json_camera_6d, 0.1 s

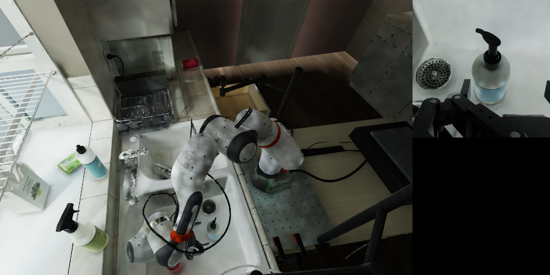R -11 428 919, 71 13 70, 40 75 -54, 88. Camera 900, 0 -62 -78
{"arm": {"position": [-0.011, 0.428, 0.919], "rotation": [0.588, -0.655, -0.475, 0.396, 0.745, -0.537], "gripper": 0.088}}

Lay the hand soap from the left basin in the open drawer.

{"arm": {"position": [-0.009, 0.430, 0.917], "rotation": [0.496, -0.721, -0.484, 0.470, 0.692, -0.548], "gripper": 0.088}}
